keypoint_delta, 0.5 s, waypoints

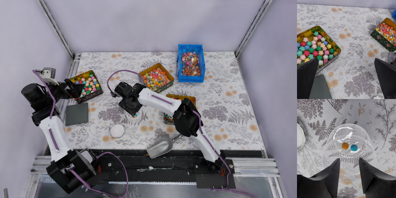R -96 900 432, -25 95 17, 57 0 82, 33. L -367 691 480, 30 21 93, 93 -26 -25, 98. Camera 960, -1 87 50, 100 2 0

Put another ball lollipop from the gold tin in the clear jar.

R512453495482491517476490511 L500500500500500500500500500
